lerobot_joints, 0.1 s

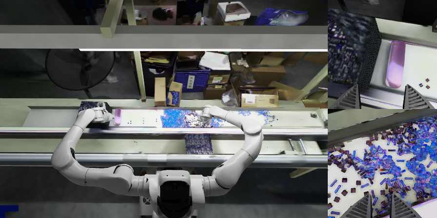R joints 36 -50 -131 -97 154 -15 -51, 596 -283 57, 32 -11 -94, -32 -95 0, 30. L joints -67 88 141 -103 -127 50 43, 552 471 186, 46 10 -88, 20 -98 -1, 71. Camera -174 41 1381, 56 0 -83, 0 -100 0
{"right_j1.pos": 35.7, "right_j2.pos": -50.4, "right_j3.pos": -130.6, "right_j4.pos": -96.8, "right_j5.pos": 154.2, "right_j6.pos": -15.2, "right_j7.pos": -50.9, "right_grip.pos": 25, "left_j1.pos": -67.0, "left_j2.pos": 87.8, "left_j3.pos": 140.5, "left_j4.pos": -102.7, "left_j5.pos": -127.3, "left_j6.pos": 49.6, "left_j7.pos": 42.5, "left_grip.pos": 59}

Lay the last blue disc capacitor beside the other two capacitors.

{"right_j1.pos": 37.5, "right_j2.pos": -53.7, "right_j3.pos": -132.8, "right_j4.pos": -92.0, "right_j5.pos": 160.1, "right_j6.pos": -13.0, "right_j7.pos": -53.0, "right_grip.pos": 27, "left_j1.pos": -67.0, "left_j2.pos": 87.8, "left_j3.pos": 140.5, "left_j4.pos": -102.7, "left_j5.pos": -127.3, "left_j6.pos": 49.6, "left_j7.pos": 42.5, "left_grip.pos": 60}
